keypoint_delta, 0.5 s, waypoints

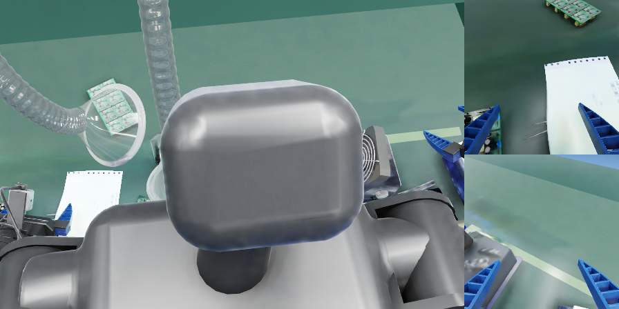R 467 949 504, -48 56 68, 81 0 58, 102. L -427 1076 356, 8 63 77, 99 0 -11, 102. Camera 1124, 0 91 41, 100 0 0

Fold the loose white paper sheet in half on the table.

L510514514496499501504501499
